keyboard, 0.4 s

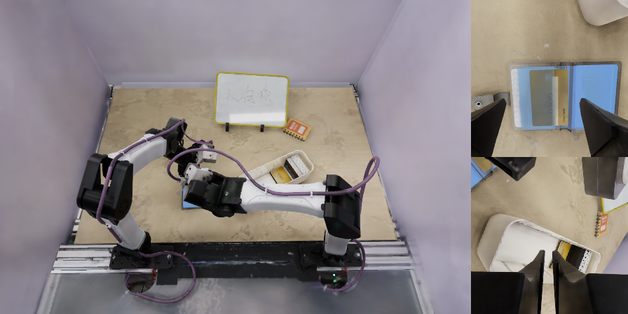R -15 803 366, -9 65 75, 44 -66 62, 10. L -130 899 444, 60 80 -1, 4 -4 -100, 88. Camera 957, 1 87 49, 100 -1 0

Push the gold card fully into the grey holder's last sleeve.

R> d37 r10 w13 k7 e7 j5 L> s1
